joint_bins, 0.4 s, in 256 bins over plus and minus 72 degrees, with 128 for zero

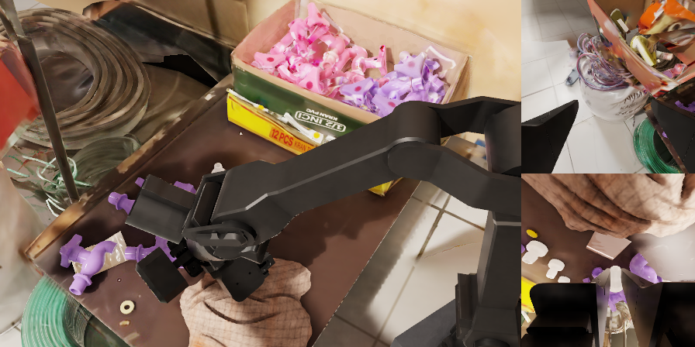R joints 47 103 59 -23 23 -150, 314 -72 42, 53 0 -85, -18 98 -11, 10. L joints 0 70 75 -44 1 -1, 352 308 297, 78 -1 -63, 0 -100 2, 86. Camera -49 43 655, 54 -32 -78, -51 -86 0

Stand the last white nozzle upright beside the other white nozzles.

126 120 120 134 126 150 13 128 128 128 128 128 128 255
